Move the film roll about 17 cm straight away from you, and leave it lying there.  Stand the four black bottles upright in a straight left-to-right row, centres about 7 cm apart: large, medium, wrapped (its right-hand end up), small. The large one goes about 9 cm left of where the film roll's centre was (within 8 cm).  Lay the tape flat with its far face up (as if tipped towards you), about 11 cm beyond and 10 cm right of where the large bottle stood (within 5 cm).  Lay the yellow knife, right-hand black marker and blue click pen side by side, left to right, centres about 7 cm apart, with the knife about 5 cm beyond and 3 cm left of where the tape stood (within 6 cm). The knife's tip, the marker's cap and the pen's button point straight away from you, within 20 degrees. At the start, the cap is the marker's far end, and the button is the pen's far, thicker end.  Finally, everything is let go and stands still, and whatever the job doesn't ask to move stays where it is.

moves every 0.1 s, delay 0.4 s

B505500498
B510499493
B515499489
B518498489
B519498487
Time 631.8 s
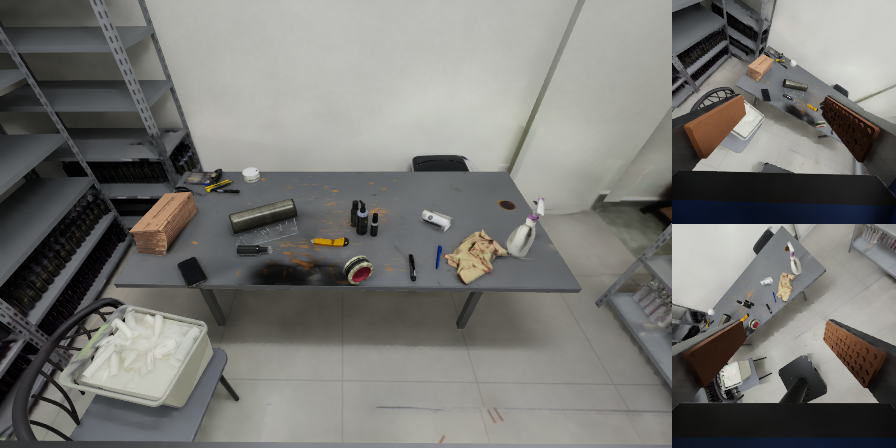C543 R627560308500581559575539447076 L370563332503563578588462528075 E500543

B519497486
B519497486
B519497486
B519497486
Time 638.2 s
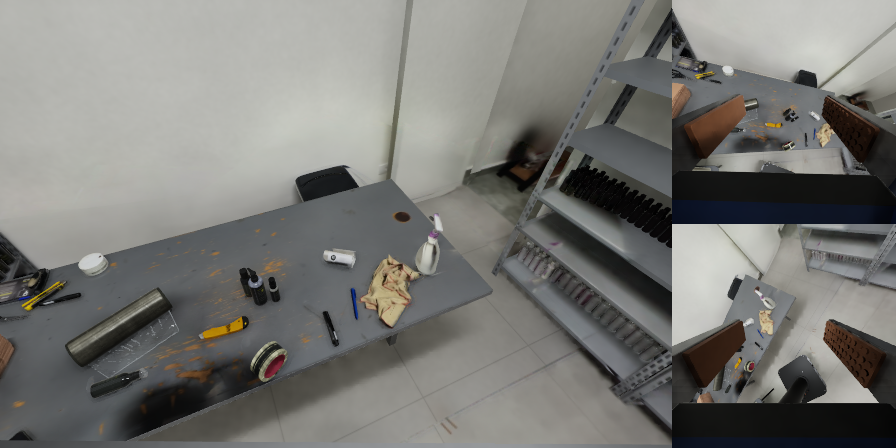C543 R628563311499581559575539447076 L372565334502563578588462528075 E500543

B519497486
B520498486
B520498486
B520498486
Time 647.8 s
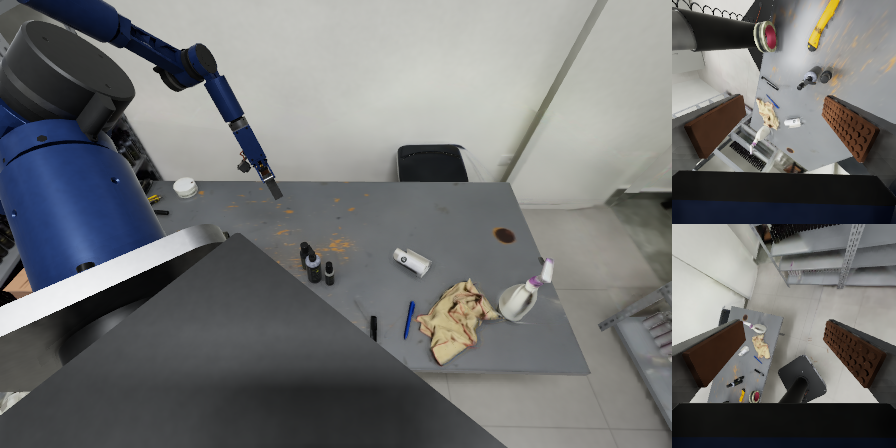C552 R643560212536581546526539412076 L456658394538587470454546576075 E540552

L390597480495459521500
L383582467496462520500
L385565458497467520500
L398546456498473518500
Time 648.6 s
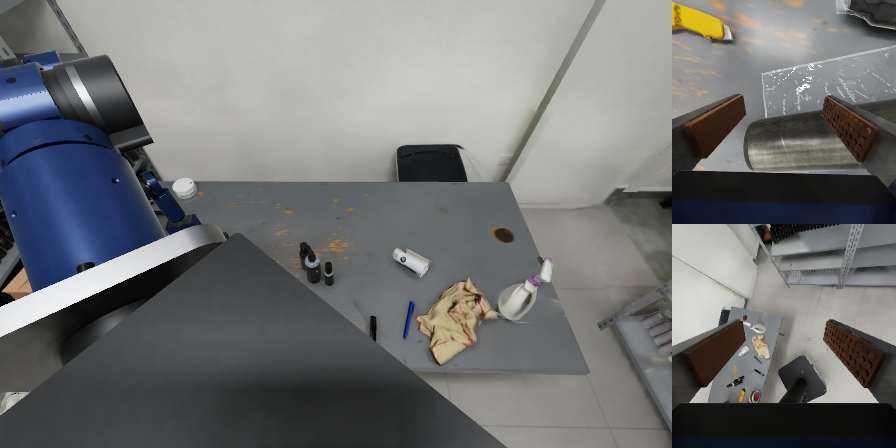C552 R643560212536581546526539412076 L378731386509599492404506472075 E540552

hold
hold
hold
L501503504
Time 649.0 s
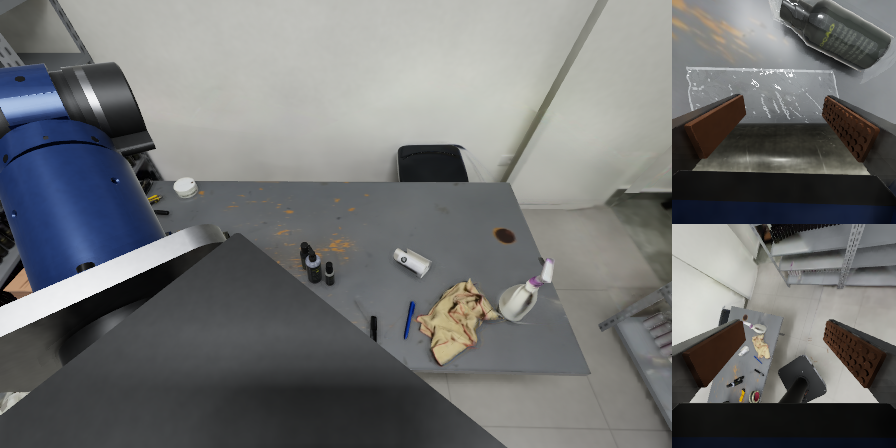C552 R643560212536581546526539412076 L366734380502600493407500463075 E540552

L501506509500501500500
L500506512
L499506512
L499505510
L499503509
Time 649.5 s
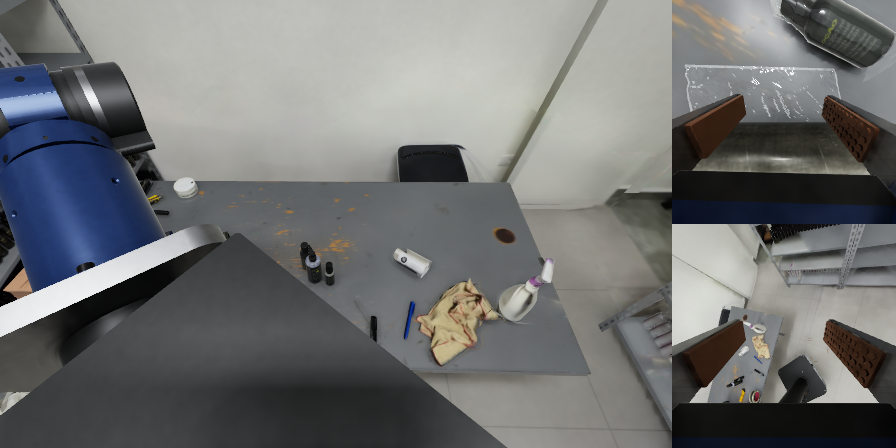C552 R643560212536581546526539412076 L366736382502600493407499463075 E540552

L497502509
L497502511500504500500
L497501513500509500500
L498500514500510500500
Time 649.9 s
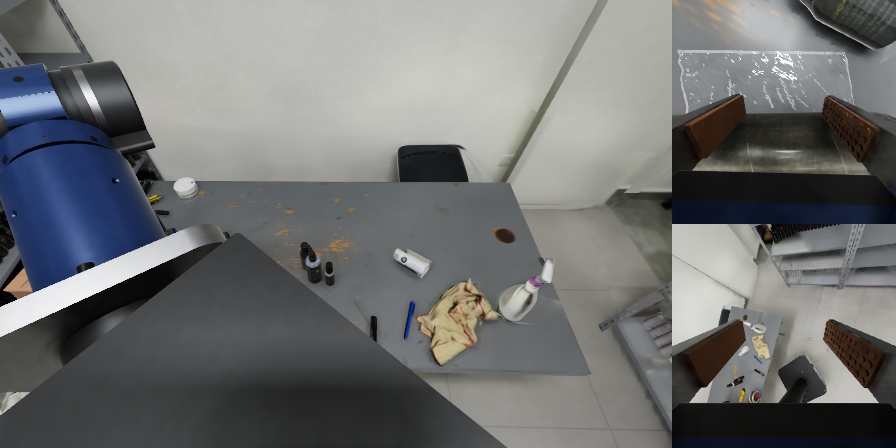C552 R643560212536581546526539412076 L365738387502600492407500464075 E540552

L498500510500506500500
L499501510500506500500
L498501512500509500500
L498500514500509500500
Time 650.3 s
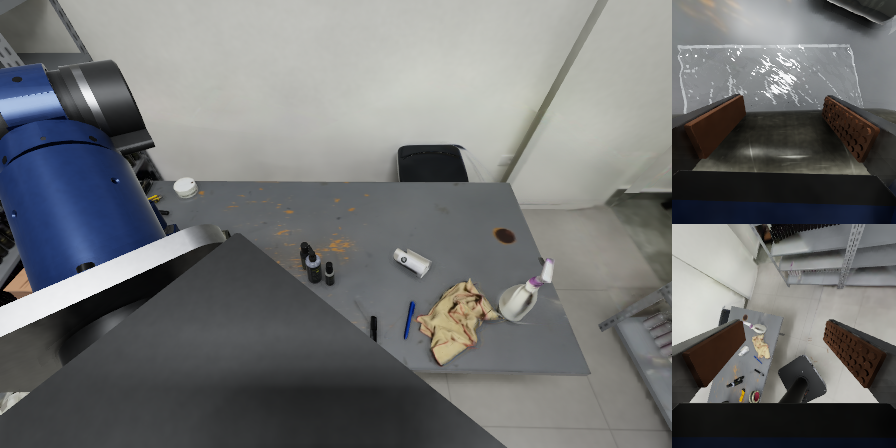C552 R643560212536581546526539412076 L364738392502600492404499473075 E540552

L499500510500507500500
L499501510500507500500
L498501513499508500500
L499502513500509500500
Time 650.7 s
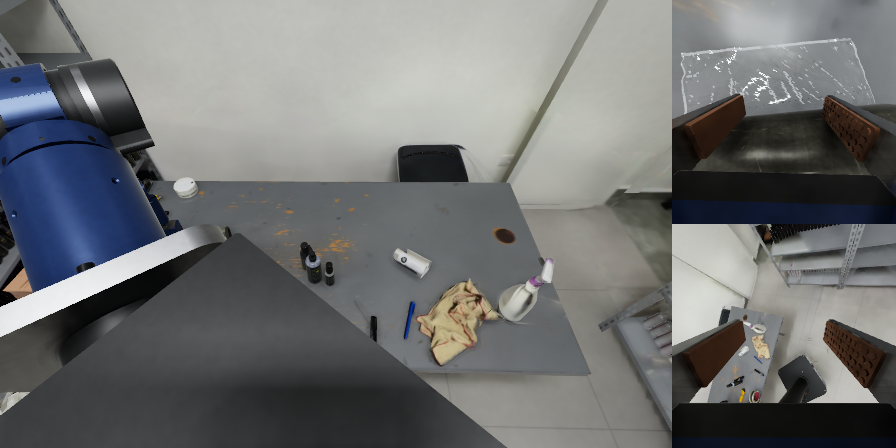C552 R643560212536581546526539412076 L363738397501600491401499484075 E540552

L499502512500507500500
L499501511499507500500
L498501514500508500500
R500497500 L498501515500508500500
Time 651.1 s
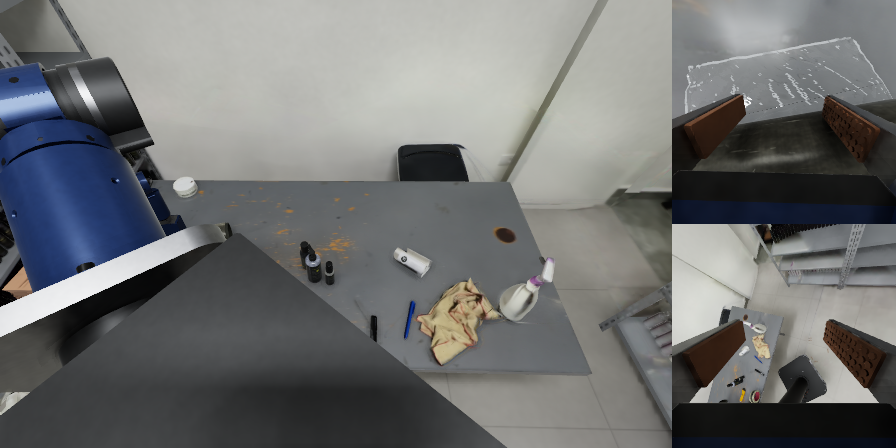C551 R644561211537581546525539411076 L365739404500600491400499498075 E540552

R500496500 L498501515500508500500
R499496500 L499501510500505500500
R499495500 L501501509
R500494500 L502501512
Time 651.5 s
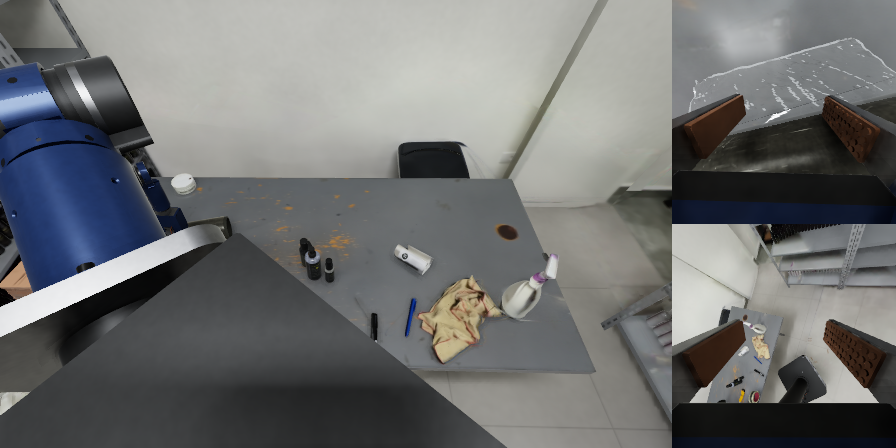C552 R643559206537581546524539411076 L365737405499599489400500509075 E540552

R500496500 L502501515
R499496500 L503501515
R499496500 L503501514
R500495501 L502501509
